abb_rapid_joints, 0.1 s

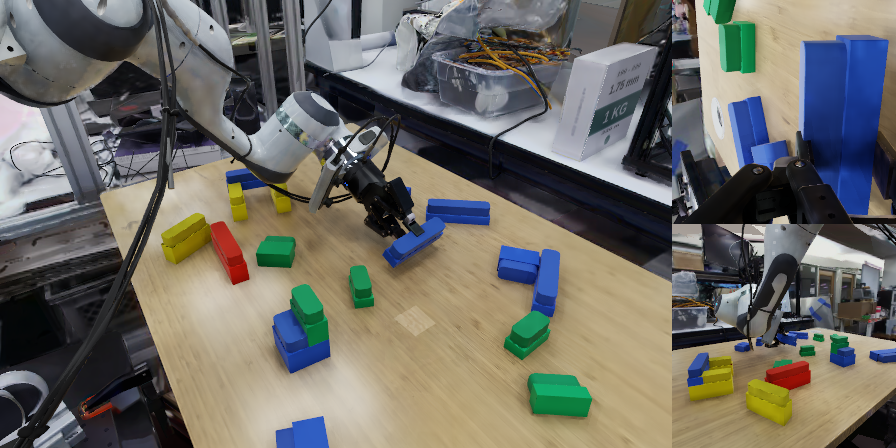R joints 46 63 -29 -76 -32 110 37, 672 89 48, 12 -86 -50, -6 50 -87, 37. Camera 222 -383 512, 44 71 -56, 83 -55 -5
MoveAbsJ [45.6,62.8,-29.1,-76.3,-32.2,109.9,36.8], vmax, fine, tool0;
g_MoveTo 36.6;

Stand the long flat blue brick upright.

MoveAbsJ [45.1,63.4,-28.8,-76.0,-31.5,109.9,36.7], vmax, fine, tool0;
g_MoveTo 0.2;
